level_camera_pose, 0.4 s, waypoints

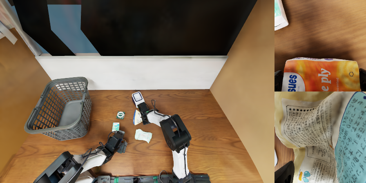R 75 842 473, 3 87 48, 27 46 -85, 67. L -118 854 272, 18 81 56, 95 1 -32, 83. Camera 871, 1 74 67, 100 -1 0
R519710368503587548527546415067 L470713318518581556595501468083

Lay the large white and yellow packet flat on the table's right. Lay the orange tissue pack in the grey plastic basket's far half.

R519712368503588547527545415049 L470714318519581555595500468065
